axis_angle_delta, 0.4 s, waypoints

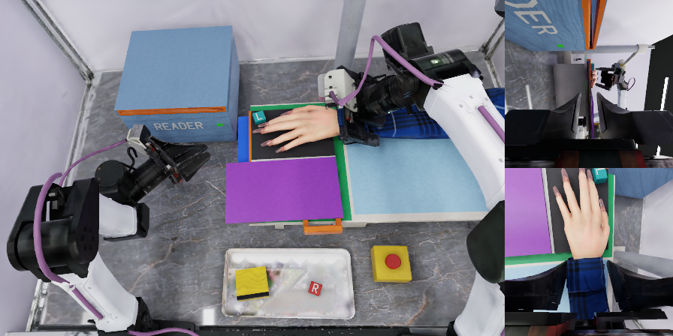R 422 -99 180, 14 67 -73, 97 4 22, 80. L 370 204 138, 71 -70 0, -1 0 100, 31. Camera -4 4 835, 43 11 -89, 6 -99 -10

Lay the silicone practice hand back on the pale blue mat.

right position: -0.2 0.0 0.0; rotation: 0.12 0.85 0.52 0.5; gripper: 5.0
left position: 0.0 0.0 0.0; rotation: -0.49 0.24 -0.84 0.1; gripper: 3.2
